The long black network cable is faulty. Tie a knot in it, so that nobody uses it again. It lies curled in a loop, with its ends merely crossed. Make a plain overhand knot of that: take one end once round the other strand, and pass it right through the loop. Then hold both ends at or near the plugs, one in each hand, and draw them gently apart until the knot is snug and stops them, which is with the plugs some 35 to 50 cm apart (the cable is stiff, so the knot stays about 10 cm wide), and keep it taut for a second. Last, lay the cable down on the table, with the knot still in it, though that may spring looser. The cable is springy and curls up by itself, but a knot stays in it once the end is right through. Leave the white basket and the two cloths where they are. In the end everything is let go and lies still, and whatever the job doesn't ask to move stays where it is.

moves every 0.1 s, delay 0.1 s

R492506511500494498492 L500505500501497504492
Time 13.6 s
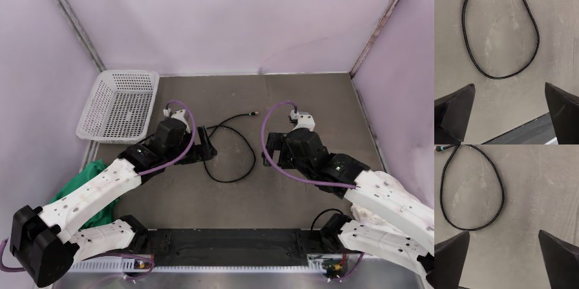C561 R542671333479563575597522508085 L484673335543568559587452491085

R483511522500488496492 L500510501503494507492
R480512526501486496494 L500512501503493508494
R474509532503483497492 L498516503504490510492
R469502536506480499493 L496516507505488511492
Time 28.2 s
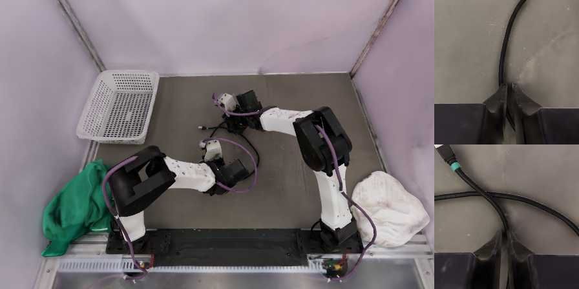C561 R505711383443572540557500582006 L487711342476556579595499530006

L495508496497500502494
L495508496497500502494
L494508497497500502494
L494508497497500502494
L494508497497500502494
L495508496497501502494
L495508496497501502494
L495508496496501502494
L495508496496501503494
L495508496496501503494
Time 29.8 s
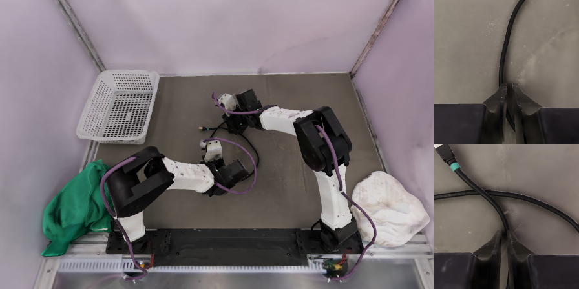C561 R505711382444574538557501582006 L487710341478557579597502526006

R506473505503504502495 L508485511499525499494
R508472507503505502495 L513485515500528498495
R511472507504506502495 L518485520501530497495
R514471508504507502495 L523485523501532495495
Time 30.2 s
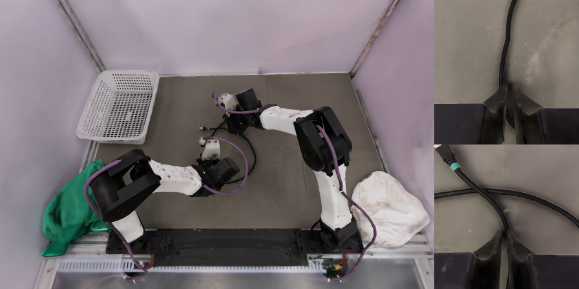C561 R506711382445574538558502581006 L485710341490559580600506507006

R516470508504507502495 L526484524502534494495
R517470507504507503495 L528484524502535493495
R517471505504506503495 L528484523502536494495
R516472504504505503495 L527484522503536495495
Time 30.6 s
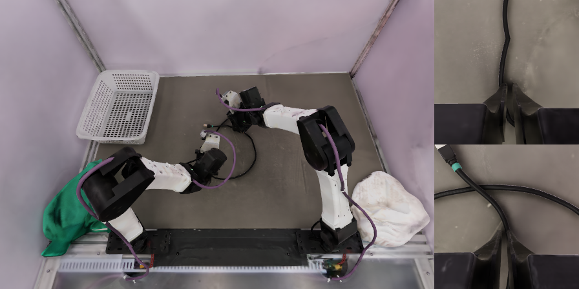C561 R511711384449575541564501577006 L486711347510561578598505483006

R515472504505505503495 L526484521503537495495
R515472504505505504495 L526485520504537495495
R515472504505505504495 L527485519504537495495
R514471506506505504495 L527485519504538495495
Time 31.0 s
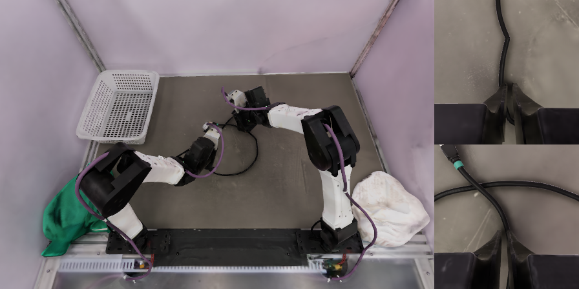C561 R516711384451576543567502574006 L488711353532563571591502458006

R513471507506505504495 L527485519504538496495
R512471506507506504495 L526485518504537496495
R512471506507506504495 L525486517504536496495
R512471506507506504495 L523486515504536497495
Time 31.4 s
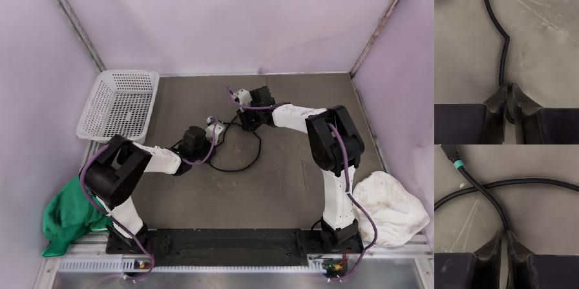C561 R521710385454577545571502570006 L492711358552563558575499434006

R512471507507505504495 L521486515504536497495
R513471507507505504495 L520487515504536497495
R513472506507506504495 L519487514504535497495
R513472506507506504495 L518487513504535497495
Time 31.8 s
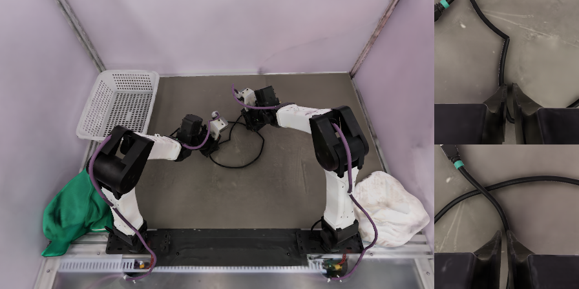C561 R525710386457577547575501566006 L495711363567562541554497416006

R513473505507506504495 L516487511504535497495
R513473506507505504495 L515488510503535497495
R513473505507505504495 L515488507503534496495
R511473505507505503495 L514488504502531496495
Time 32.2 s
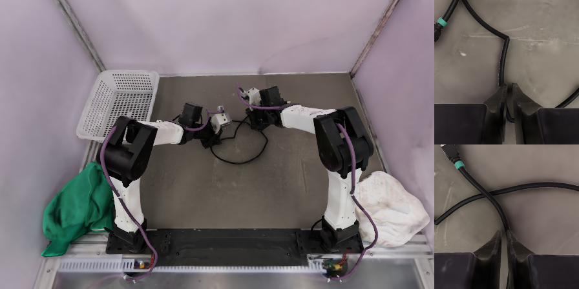C561 R530710386459577550579501562006 L498711368575562522530498405006

R509474505507504503495 L512488500502528496495
R508474505507503503495 L510488499501525496495
R508475505507503503495 L509489498501523495495
R510475505507504503495 L509489498500523495495
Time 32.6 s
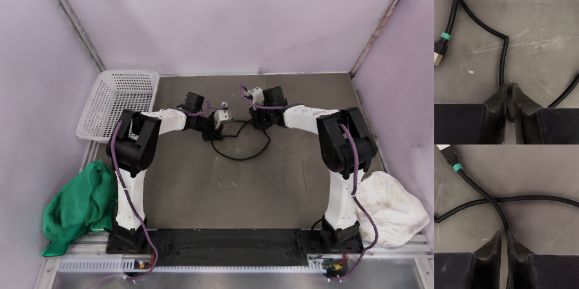C561 R533710386461577551581501559006 L500711372578562507510499401006

R508475505507503503495 L509489496499520495495
R505475505508502503495 L508489494499515495495
R502475505508502503495 L506489491499511495495
R501475505507501503495 L505489490499508495495
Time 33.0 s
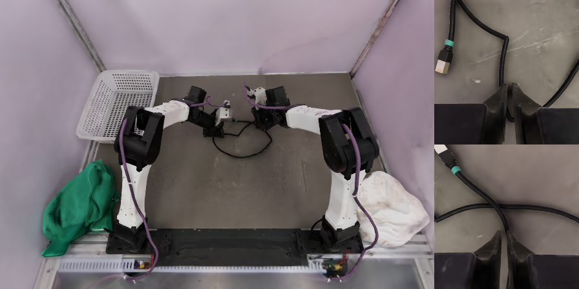C561 R534709386462577552582502558006 L501711374579562497497500400006

R501475505507501503495 L505489492498506495495
R501475505507501503495 L505488492498505495495
R501477505507501503495 L505488493497505495495
R501480507506501503495 L505489495498503496495
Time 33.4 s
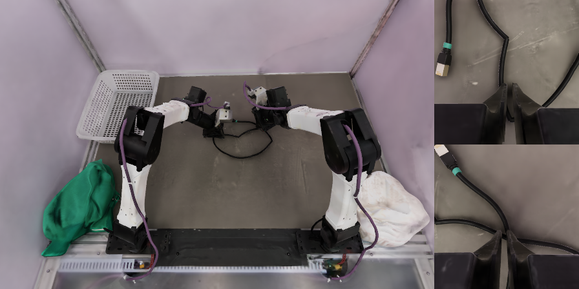C561 R535708385462576553582502557006 L501710373579561494493499400006

R500486507505500502495 L504490499500502497495
R499493505503500501495 L503490503502501497495
R499498502 L503491506503500498495
L503491507504500498495
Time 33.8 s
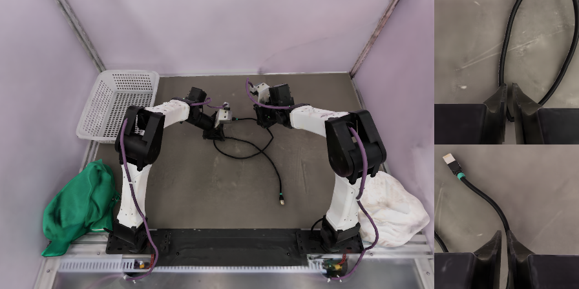C561 R535704387461572557583500556006 L502710370580559489490495401006

L502493507503499499495
L501494506503499499495
L501495505
L501495505
L501495504
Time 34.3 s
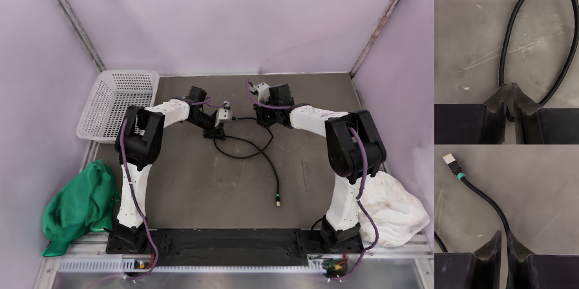C561 R535703387461572557583500556006 L502709370580558490490496401006

L500496503
L500496502
L500497501
L500497500
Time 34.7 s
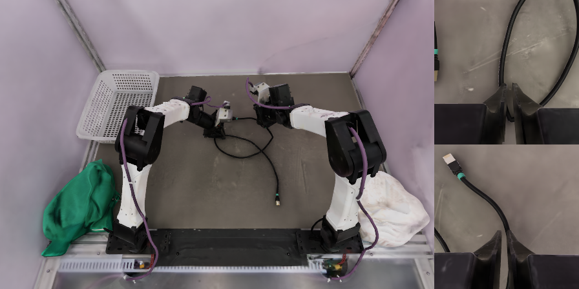C561 R535703387461572557583500556006 L502709371581558491490498401006

L499497500
L499497500
L499498499
hold
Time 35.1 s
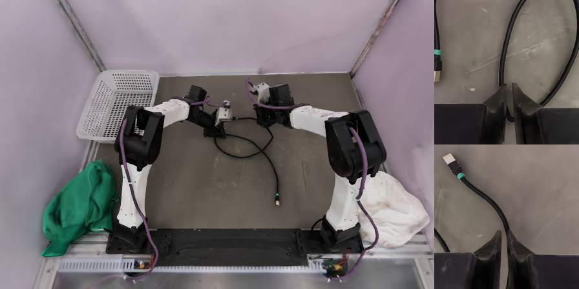C561 R535703387461572557583500556006 L502708372581558491490499400006

L499502498
L498503499
L499503498
L499503498
R500505499500498500495 L498497499
R500510499500496500495 L496491500
R499513497500494500495 L496486500
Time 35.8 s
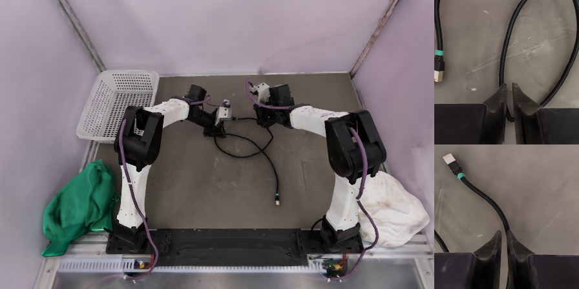C561 R535704387461572557583500556006 L502707372581558491490499400006

R499515497500492500495 L496481500
R499515496500491500495 L497481502
R499515495499491500495 L497482504
R500514490499488500495 L497487504
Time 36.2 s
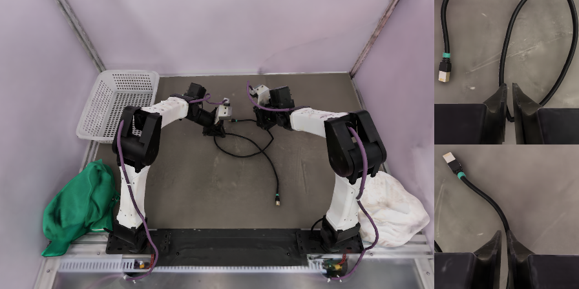C561 R535705386458571556580500560006 L502704371581558491490497400006

R499513485498485500495 L497490504501502500495
R499512476498483500495 L497492505
R498508470498481500495 L498492506
R497504464499480500495 L498495506501502500495
